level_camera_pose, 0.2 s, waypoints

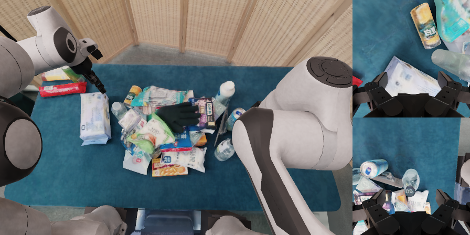R 238 566 163, 1 100 -2, -5 -2 -100, 85. L -330 711 419, 18 97 -18, 68 -26 -69, 85. Camera 862, 0 93 36, 100 0 0
R559641291501600498495498400085 L417678355518597482568474431085

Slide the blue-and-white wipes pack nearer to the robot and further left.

L417679355518596481568474432085
